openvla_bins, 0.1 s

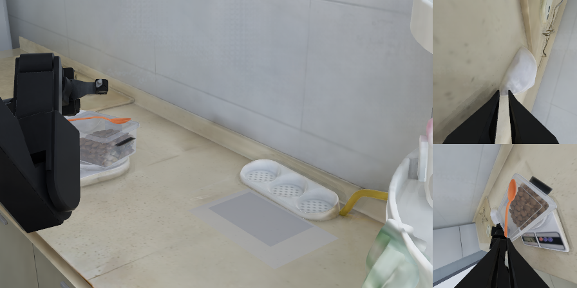R -315 -87 1318, 11 22 97, 9 97 -23, 12. L -428 -26 1619, 14 24 96, 9 -97 23, 15. Camera 621, 0 -92 -39

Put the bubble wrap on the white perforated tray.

128 128 128 128 128 128 36 128 128 128 128 128 128 23
